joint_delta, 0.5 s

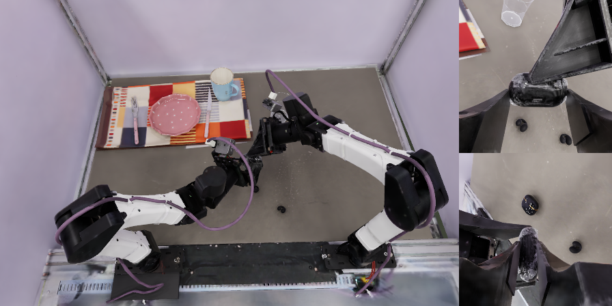R joints 31 89 63 -19 -34 29, 274 -13 163, 19 79 -58, 36 -61 -71, 22. L joints -60 77 26 39 -25 -30, 246 0 152, 81 -56 -19, -45 -79 41, 67. Camera -179 29 951, 50 3 -87, -1 -100 -5

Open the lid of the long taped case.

R449516436604405705489 L482531474597464516459
